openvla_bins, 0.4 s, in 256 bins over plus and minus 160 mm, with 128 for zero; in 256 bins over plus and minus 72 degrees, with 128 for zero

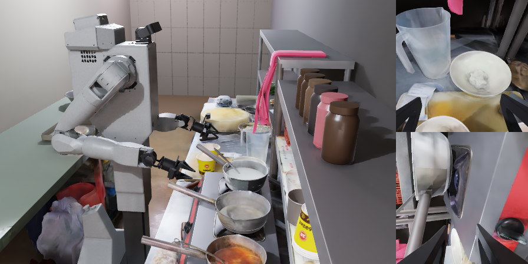R -29 196 1695, 93 36 5, -36 91 22, 34. L 109 16 2132, 93 37 3, -11 33 -94, 89. Camera 953, 0 -94 -34

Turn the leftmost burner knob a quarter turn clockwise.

92 159 152 87 108 129 98 128 128 128 128 128 128 253
